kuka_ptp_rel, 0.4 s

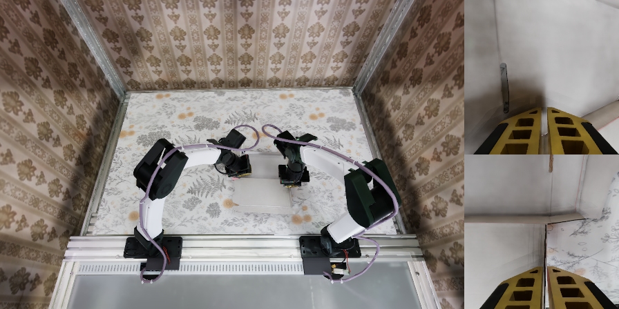R joints 29 90 57 -60 -1 30, 213 -188 63, -7 -2 -100, -3 -100 2, 2. L joints -41 116 70 -21 21 -48, 289 -31 14, 3 -51 -86, 4 -86 51, 0. Camera -169 0 946, 50 3 -86, 0 -100 -3

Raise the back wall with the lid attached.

R: PTP_REL {A1 -2.81, A2 7.47, A3 8.14, A4 -8.09, A5 -3.54, A6 -2.78}
R: GRIP(40.1)
L: PTP_REL {A1 -0.07, A2 0.11, A3 0.17, A4 -0.03, A5 -0.03, A6 -0.07}
